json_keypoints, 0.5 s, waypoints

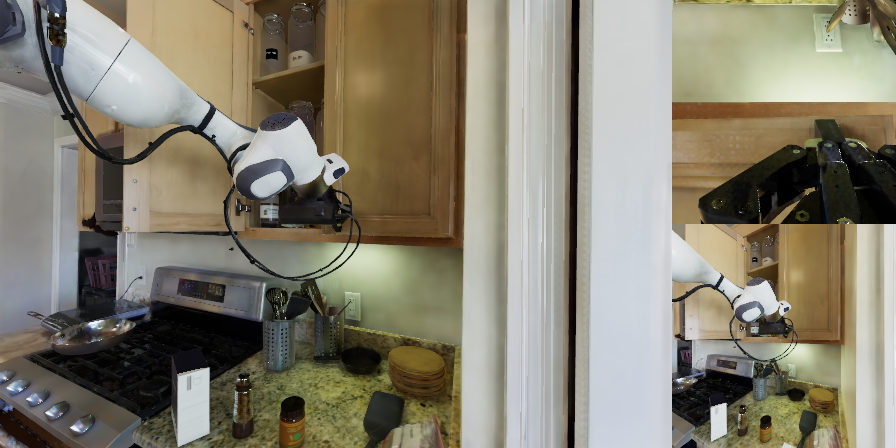R 717 -151 524, 82 3 -57, -4 100 0, 2. Camera 44 -480 530, 90 44 0, 44 -90 1
{"arm": {"points": [618.5, -155.4, 592.5, 717.2, -162.4, 523.7, 716.4, -140.4, 523.7]}}

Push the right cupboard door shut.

{"arm": {"points": [648.7, -151.7, 589.9, 747.4, -159.2, 521.1, 746.6, -137.2, 521.1]}}
